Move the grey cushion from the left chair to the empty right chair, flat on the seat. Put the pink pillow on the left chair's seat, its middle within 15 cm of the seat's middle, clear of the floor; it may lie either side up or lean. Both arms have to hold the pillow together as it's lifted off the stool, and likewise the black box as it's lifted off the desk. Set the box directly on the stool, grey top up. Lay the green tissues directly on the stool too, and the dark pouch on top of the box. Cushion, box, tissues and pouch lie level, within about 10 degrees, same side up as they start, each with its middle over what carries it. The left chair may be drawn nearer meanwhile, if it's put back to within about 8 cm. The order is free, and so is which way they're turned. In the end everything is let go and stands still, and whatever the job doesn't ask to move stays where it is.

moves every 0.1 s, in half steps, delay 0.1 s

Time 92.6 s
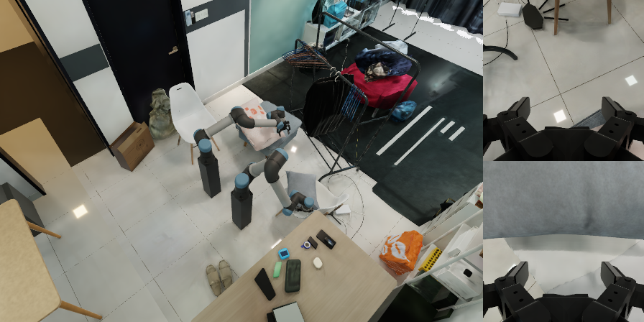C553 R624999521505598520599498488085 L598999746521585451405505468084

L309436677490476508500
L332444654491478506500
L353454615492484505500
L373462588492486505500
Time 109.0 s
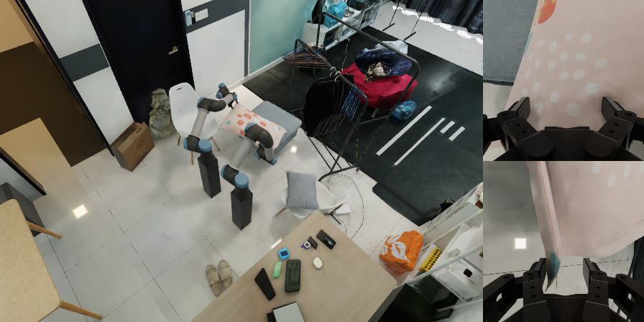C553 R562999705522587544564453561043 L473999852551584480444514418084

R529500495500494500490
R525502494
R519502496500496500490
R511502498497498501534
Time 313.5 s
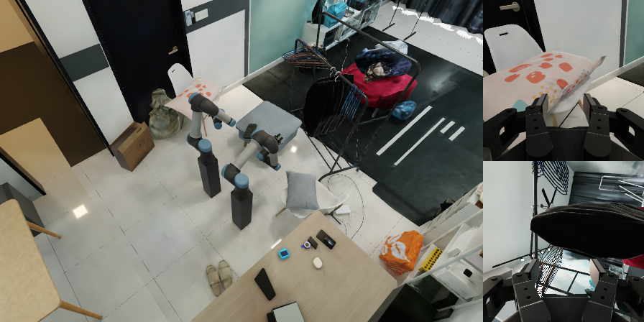C553 R588996699571460558542590511060 L416999791478525594597517518042

R650320294494552480500
R601370348497536486500
R586362323495540485500
R569352295494546484500
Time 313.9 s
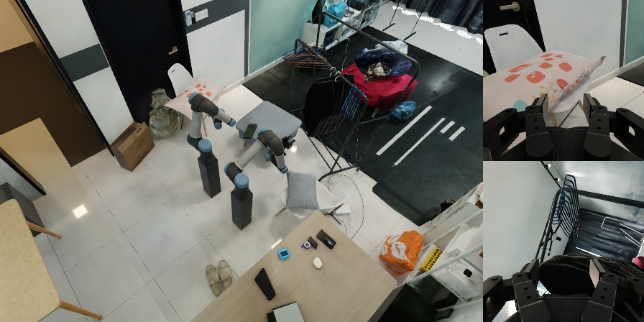C553 R609971670579455541551586497060 L416999791478525594597517518042

R559370317492540486500
R530388337493536489500
R512408358493532489500
R508406353493534489500
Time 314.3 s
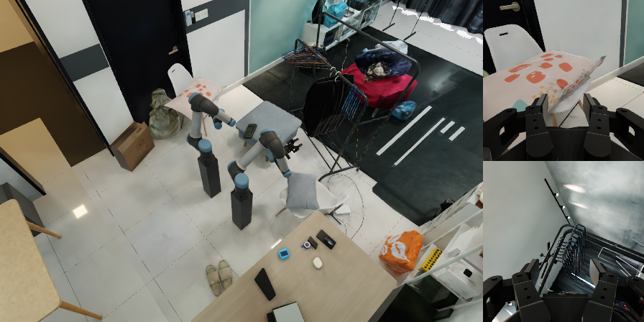C553 R618946633584449520555580477060 L416999791478525594597517518042

R500458433496514495500
R499488483
hold
hold
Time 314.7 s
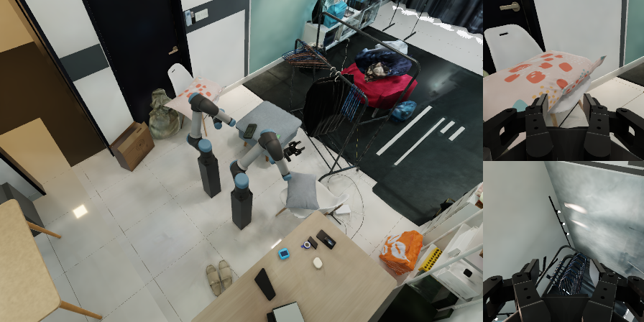C553 R618941625583447515555579472060 L416999791478525594597517518042

hold
R504500498500502500500
R520500487496506502500
R544502468492512505500
R569504444487518509500
R590504422484524511500
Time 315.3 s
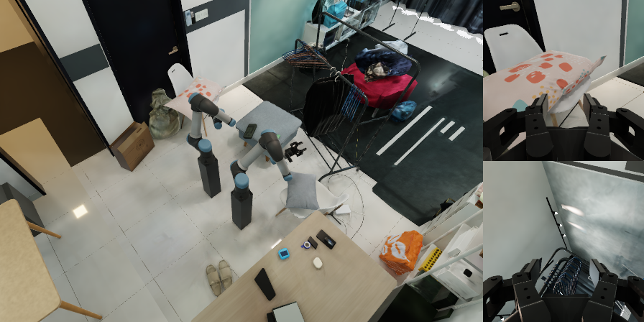C553 R623941621585449513552579467060 L416999791478525594597517518042

R608506398480530516500
R621506373477534518500
R627508344474538522500
R628508316472542525500
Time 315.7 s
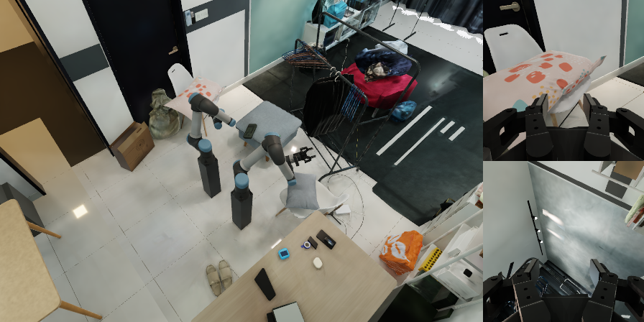C553 R643942602591459502536578449060 L416999791478525594597517518042

R625508288472544529500
R617508257471546534500
R601510228474546538500
R579512204475546539500
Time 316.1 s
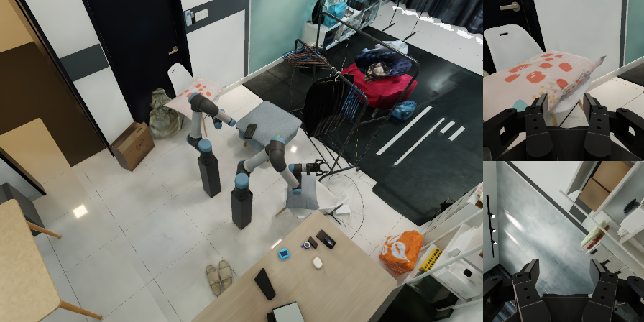C553 R665944563595476482504571430060 L416999791478525594597517518042

R553512185476546542500
R525506293486528526500
R504506285488528530500
R483508250489532536500
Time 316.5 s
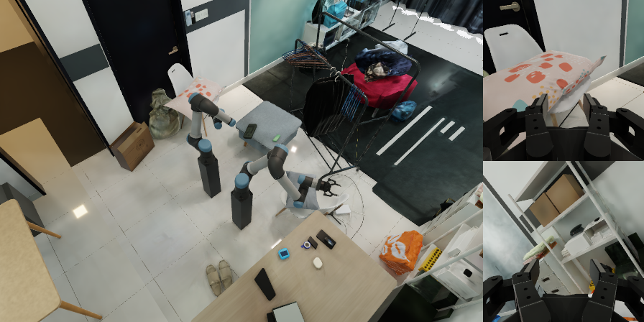C553 R674947515592494461472559425060 L416999791478525594597517518042

R480506277490528531500
R458506279492526531500
R429508254495528535500
R433504280495526530500
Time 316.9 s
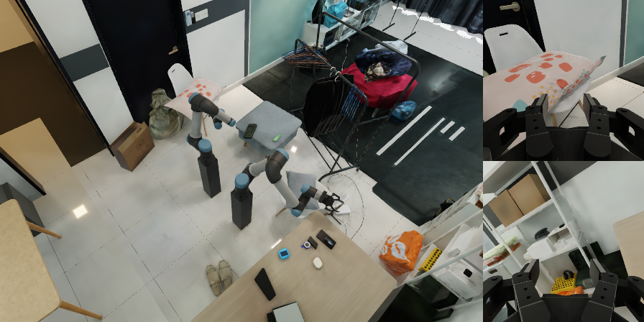C553 R669949474583510445448547429060 L416999791478525594597517518042

R413504291498524529500
R384504275500526533500
R394502298500522531500
R379502317502520527500
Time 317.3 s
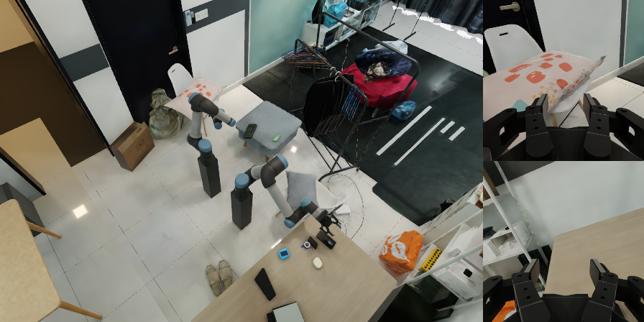C553 R651950431569525432427532439060 L416999791478525594597517518042

R349504309505522529500
R364502333504520527500
R356500354506518525500
R334500355510518525500
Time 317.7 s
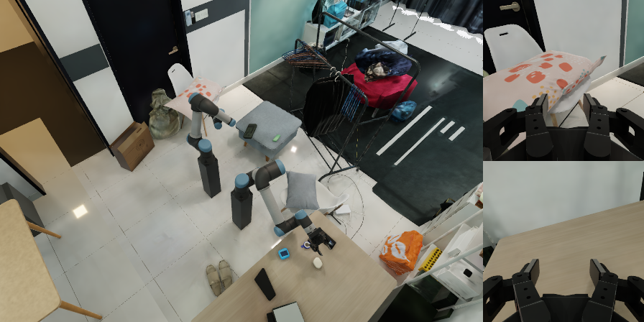C553 R627951401554538425416520450060 L416999791478525594597517518042

R268498313513524532500
R272498344515520529500
R282496373513518525500
R298494400513516520500
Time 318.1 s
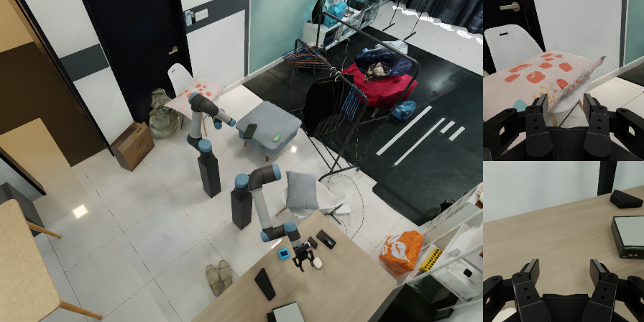C553 R591952373537552423408509462060 L416999791478525594597517518042

R320494421513514517500
R345494442513510513500
R375494458511508509500
R408494473506506506500
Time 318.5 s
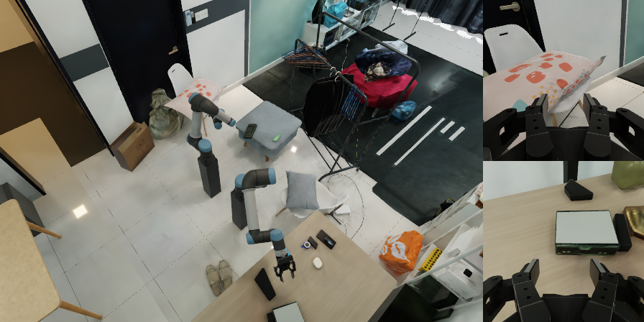C553 R559952359524562425405502470060 L416999791478525594597517518042

R444494484502504504500
R474494493
R492494497
R500496500
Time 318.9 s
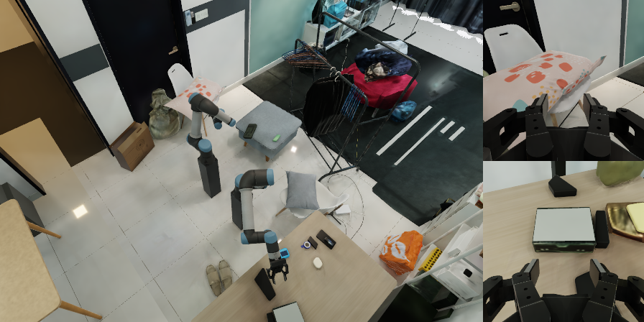C553 R549951356521564426404500472060 L416999791478525594597517518042

hold
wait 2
R503500488
R510506454498500499500
R519520410496500500500
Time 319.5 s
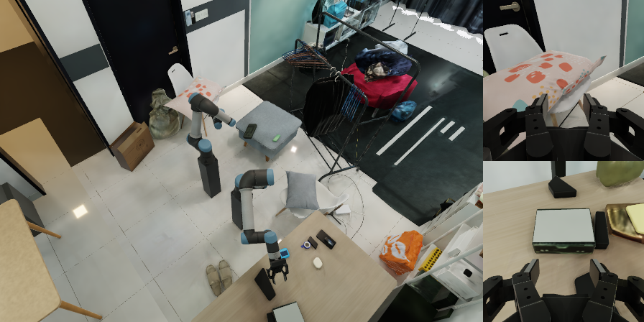C553 R549951355521564426404500472060 L416999791478525594597517518042

R531538373492500497500
R540558355490500496500
R545572354490500496500
R547584366492500497500
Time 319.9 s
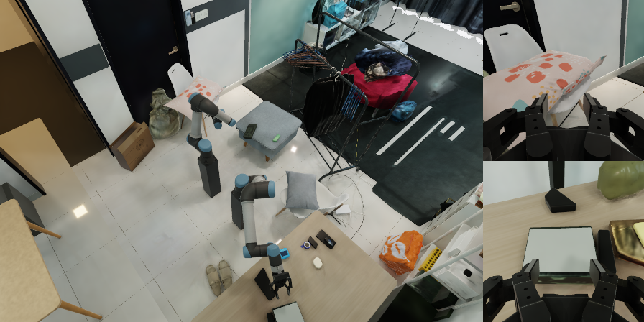C553 R554956333522559423404500472060 L416999791478525594597517518042

R543584387492500497500
R536576416492498497500
R525558449
R516534479
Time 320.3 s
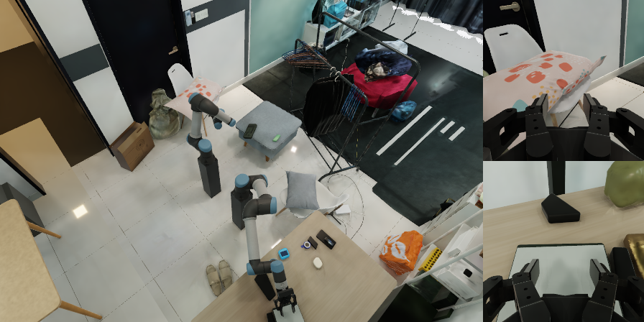C553 R561968314523554419404500472060 L416999791478525594597517518042

R508516495
R506512502
R506512502
R504512500
R504512500
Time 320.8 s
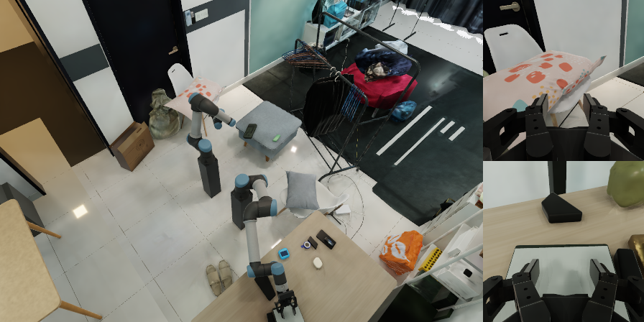C553 R561970312524554419404500472060 L416999791478525594597517518042

R504508500
R502506501
R502504501
R500504500
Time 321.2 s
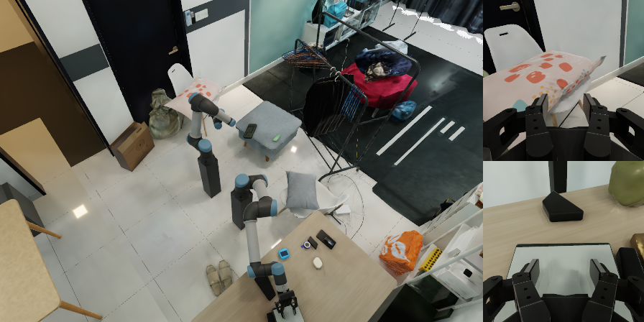C553 R562971312524554419404500472060 L416999791478525594597517518042

hold
hold
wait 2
R500504500500502500479
R500506500500502500479
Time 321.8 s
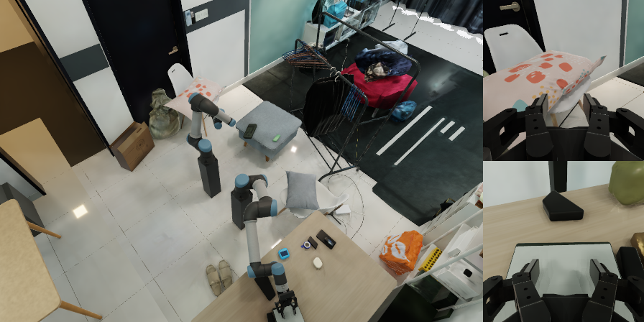C553 R562971312524554419404500472060 L416999791478525594597517518042

R500510500500500500460
R500510500500500500474
R500510500500500500480
R498508499500500500474
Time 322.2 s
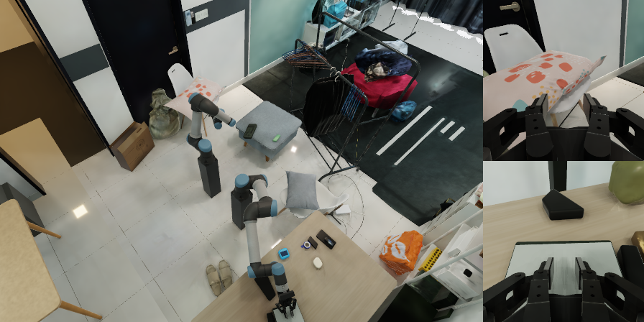C553 R562973312523554419404500472023 L416999791478525594597517518042

R500510500500500500481
R500508500500500500482
R497508501
R499508502
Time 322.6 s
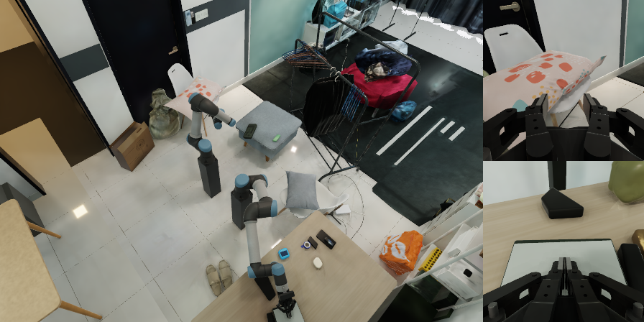C553 R562974312523554419404500472001 L416999791478525594597517518042

R499508502
R498506499
R498506499
R498508499
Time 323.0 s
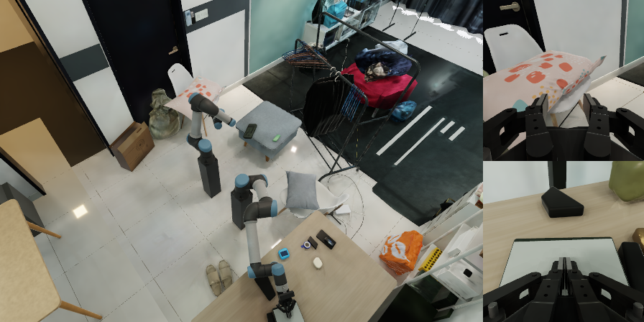C553 R562975312523554419404500472001 L416999791478525594597517518042

R500508500
R498508499
R498508499
R499508502
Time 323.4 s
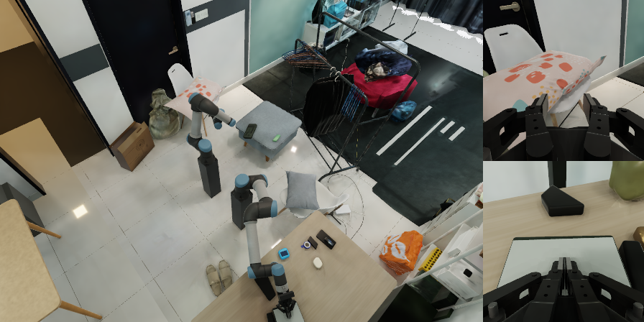C553 R562976312523554419404500472001 L416999791478525594597517518042

R499508502
R497510501
R498508499
R500508500
